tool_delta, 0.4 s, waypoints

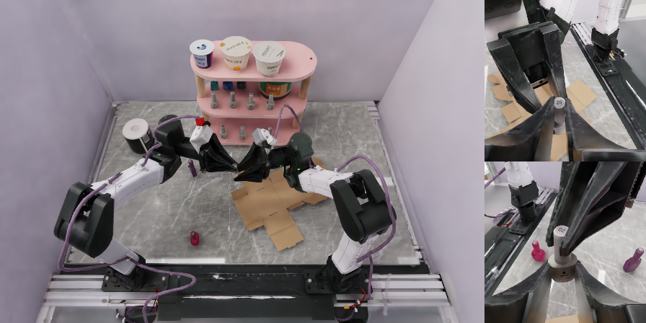R -19 742 441, -96 -4 -27, -27 2 96, 27. L -27 699 442, 96 0 -27, -27 -3 -96, 12. Camera 966, 0 84 54, 100 0 0

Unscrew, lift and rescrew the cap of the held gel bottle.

R500500500499500500473 L502499500500500501513
